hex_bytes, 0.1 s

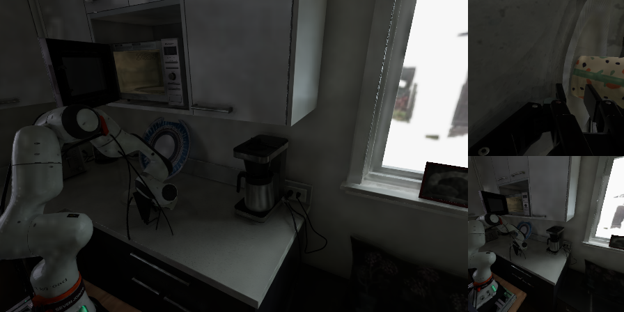R -461 682 1139, -54 50 67, -32 -87 39, 26. Camera 710, -1 36 93, 100 2 0

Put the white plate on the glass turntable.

7FE806802800800800B38
